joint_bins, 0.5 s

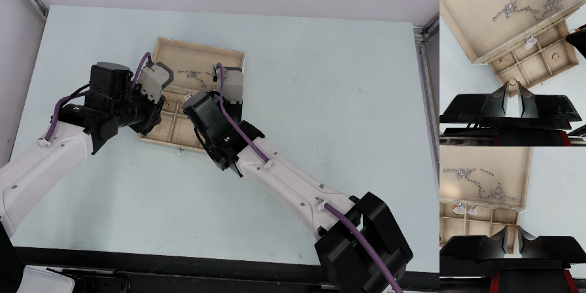R joints 44 124 92 -22 32 34, 421 4 67, 73 -3 -69, -2 -100 3, 22. L joints -13 104 67 -18 14 18, 413 178 76, 51 -37 -78, -58 -81 1, 19. Camera 147 1 753, 28 2 -96, 6 -100 0

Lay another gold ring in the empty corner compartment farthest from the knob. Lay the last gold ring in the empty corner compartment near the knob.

131 137 139 128 132 129 33 128 128 128 128 128 128 42
